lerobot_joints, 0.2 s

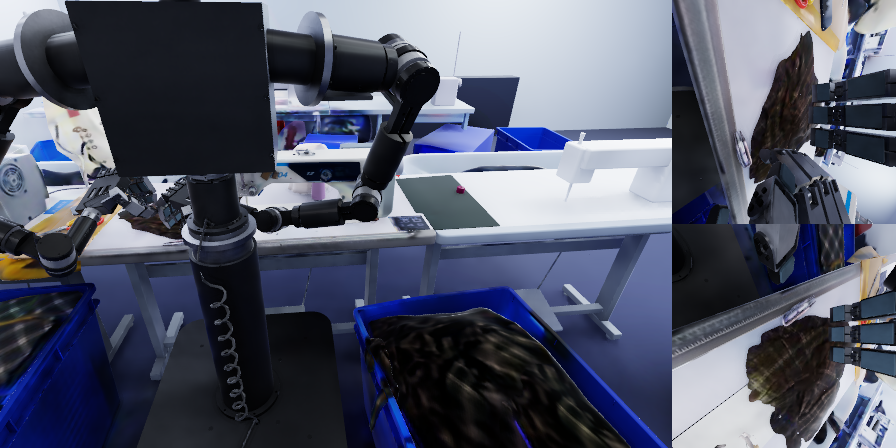R joints 108 -90 -147 -57 35 -22 -34, 186 167 51, 16 8 -98, -90 -39 -18, 87, tips -110 -52 139, -139 -149 136, -114 -169 136, -89 -187 128. L joints -62 -49 -24 101 123 -98 48, 232 264 121, 31 -44 -84, 90 42 11, 48, tips -110 63 133, -113 118 134, -87 136 133, -66 157 126. Camera -812 -185 621, 87 -10 -49, -11 -99 0
{"right_j1.pos": 108.1, "right_j2.pos": -90.2, "right_j3.pos": -147.4, "right_j4.pos": -57.0, "right_j5.pos": 35.3, "right_j6.pos": -22.2, "right_j7.pos": -34.0, "right_grip.pos": 76, "right_thumb_x.pos": -109.9, "right_thumb_y.pos": -52.0, "right_thumb_z.pos": 139.2, "right_index_x.pos": -139.4, "right_index_y.pos": -148.6, "right_index_z.pos": 136.4, "right_middle_x.pos": -114.4, "right_middle_y.pos": -169.0, "right_middle_z.pos": 136.0, "right_ring_x.pos": -88.6, "right_ring_y.pos": -186.9, "right_ring_z.pos": 128.0, "left_j1.pos": -61.7, "left_j2.pos": -49.1, "left_j3.pos": -24.2, "left_j4.pos": 100.6, "left_j5.pos": 123.5, "left_j6.pos": -98.3, "left_j7.pos": 47.8, "left_grip.pos": 42, "left_thumb_x.pos": -110.0, "left_thumb_y.pos": 62.6, "left_thumb_z.pos": 133.2, "left_index_x.pos": -112.9, "left_index_y.pos": 118.1, "left_index_z.pos": 133.6, "left_middle_x.pos": -87.5, "left_middle_y.pos": 135.7, "left_middle_z.pos": 132.7, "left_ring_x.pos": -65.6, "left_ring_y.pos": 156.6, "left_ring_z.pos": 125.6}

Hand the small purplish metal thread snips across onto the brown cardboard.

{"right_j1.pos": 106.7, "right_j2.pos": -90.4, "right_j3.pos": -145.5, "right_j4.pos": -56.4, "right_j5.pos": 29.9, "right_j6.pos": -22.6, "right_j7.pos": -31.2, "right_grip.pos": 74, "right_thumb_x.pos": -109.9, "right_thumb_y.pos": -52.0, "right_thumb_z.pos": 139.2, "right_index_x.pos": -138.4, "right_index_y.pos": -147.5, "right_index_z.pos": 136.7, "right_middle_x.pos": -113.5, "right_middle_y.pos": -167.9, "right_middle_z.pos": 136.3, "right_ring_x.pos": -87.6, "right_ring_y.pos": -185.6, "right_ring_z.pos": 128.3, "left_j1.pos": -61.7, "left_j2.pos": -49.1, "left_j3.pos": -24.2, "left_j4.pos": 100.6, "left_j5.pos": 123.5, "left_j6.pos": -98.3, "left_j7.pos": 47.8, "left_grip.pos": 41, "left_thumb_x.pos": -109.4, "left_thumb_y.pos": 60.6, "left_thumb_z.pos": 134.6, "left_index_x.pos": -113.0, "left_index_y.pos": 118.3, "left_index_z.pos": 133.6, "left_middle_x.pos": -87.5, "left_middle_y.pos": 135.7, "left_middle_z.pos": 132.6, "left_ring_x.pos": -65.7, "left_ring_y.pos": 156.8, "left_ring_z.pos": 125.6}
